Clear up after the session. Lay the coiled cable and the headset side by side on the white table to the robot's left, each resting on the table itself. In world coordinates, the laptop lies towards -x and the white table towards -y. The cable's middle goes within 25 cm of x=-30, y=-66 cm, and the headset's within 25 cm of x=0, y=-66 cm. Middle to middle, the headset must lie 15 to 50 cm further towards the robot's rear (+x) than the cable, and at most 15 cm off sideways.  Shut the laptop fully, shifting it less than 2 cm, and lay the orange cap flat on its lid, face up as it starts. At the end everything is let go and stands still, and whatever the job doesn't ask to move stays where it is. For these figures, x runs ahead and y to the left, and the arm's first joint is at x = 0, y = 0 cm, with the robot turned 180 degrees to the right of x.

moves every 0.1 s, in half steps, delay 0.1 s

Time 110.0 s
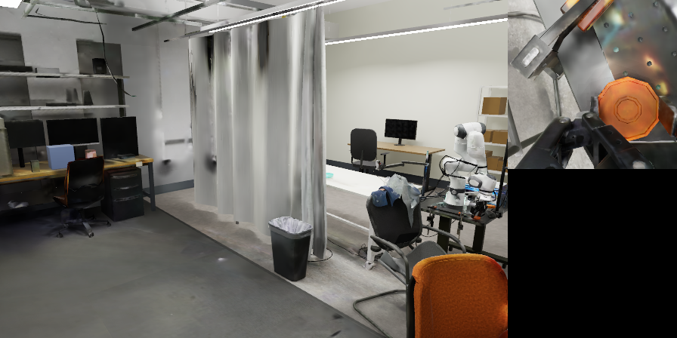C513 R929738889493597522596500530060e918571925

R476386496500510500490e667456679
R438348496499518507490e695464733
R392310494497542511490e701480759
R370282486495562511490e687504753
R353274489492574512490
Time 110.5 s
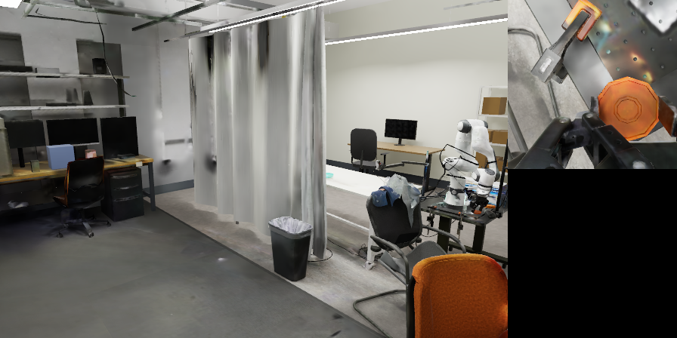C513 R922719886501596526600497508060e933567943

R347284501490576510490
R344314533492578506490
R343338557493582504490
R339358579494580506490
R337370590496578507490
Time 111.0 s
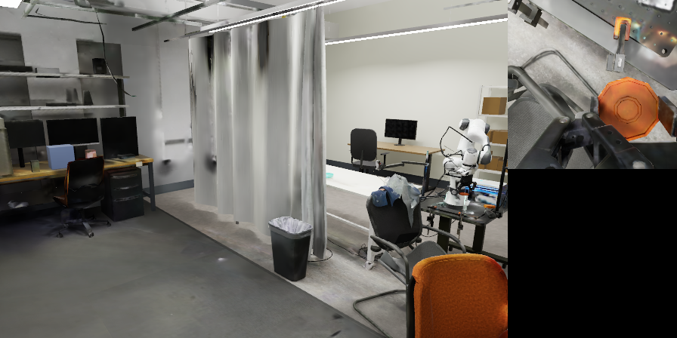C513 R894688887506598518593501464060e951570965

R337378599496574507490
R338382600497572506490
R343384607499570504490
R344386611499570504490
R356394625497572503490
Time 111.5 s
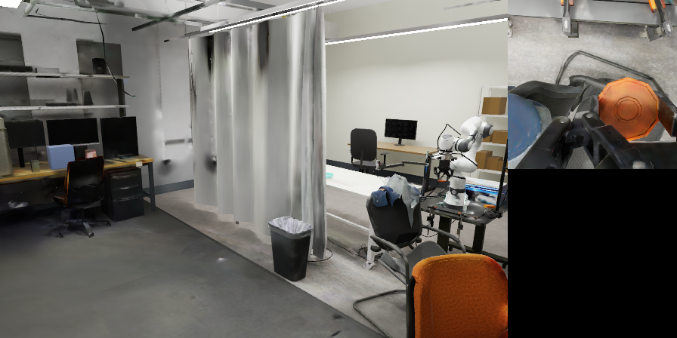C513 R861666905506600508566502425060e957572963

R365402639497574500490
R385414661500572500490
R399422675501570501490
R424434690503568503490
R441442698503566503490
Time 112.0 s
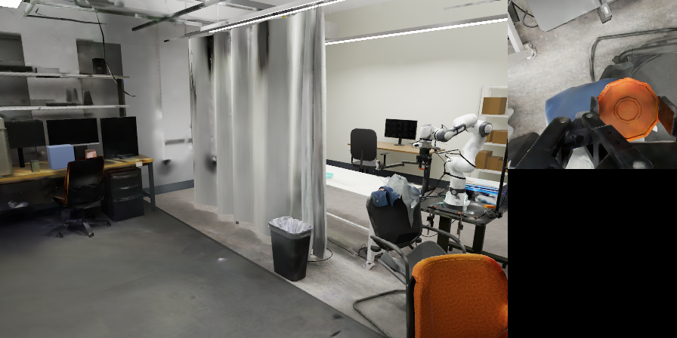C513 R835650934502600501524500403060e952570956

R461450706503564500490
R469454709501564501490
R486460711501564501490
R498462711501564501490
R518468710503564503490
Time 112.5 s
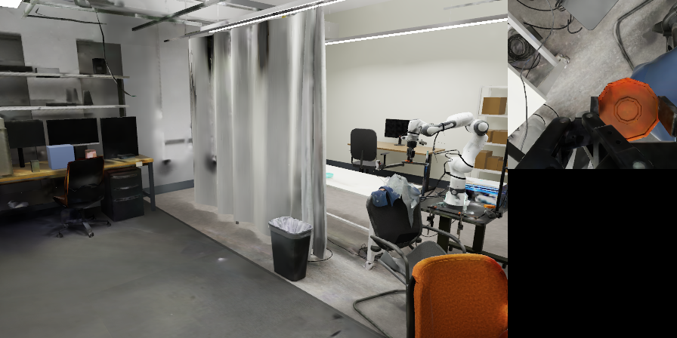C513 R827642978498600501477500403060e948568954

R532472710504562501490
R551478707504560501490
R567482702506558503490
R582486698506558503490
R593488692506558503490
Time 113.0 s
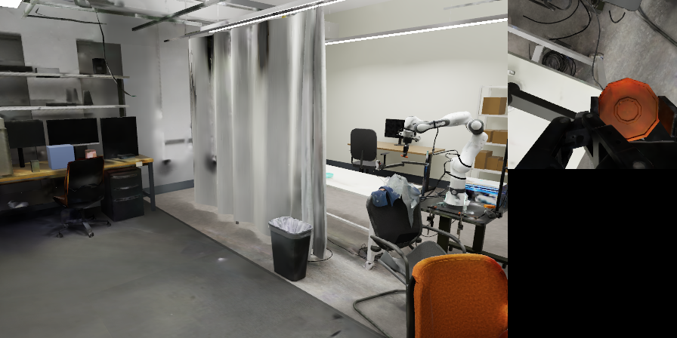C513 R836640999496600503444500417060e945567954

R609494681506558503490
R620498676506558503490
R637506661500554500490
R649512651497552497490
R663518636493550496490
